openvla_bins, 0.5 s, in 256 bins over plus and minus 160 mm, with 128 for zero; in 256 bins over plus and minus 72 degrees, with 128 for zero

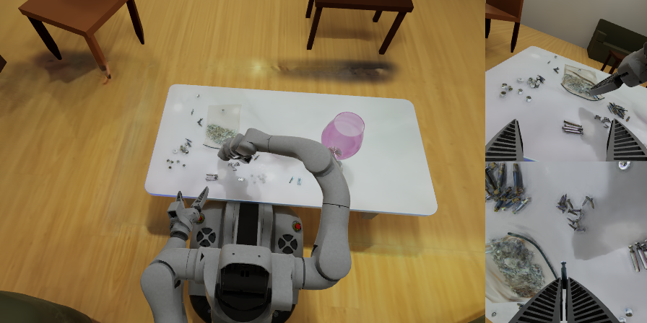R -105 -45 1443, -33 4 94, -47 86 -20, 6. L -213 130 1289, 10 -63 77, 95 -18 -27, 119. Camera 1333, 1 -47 -88

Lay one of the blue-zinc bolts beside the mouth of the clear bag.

87 134 156 142 123 106 0 128 128 128 128 128 128 252
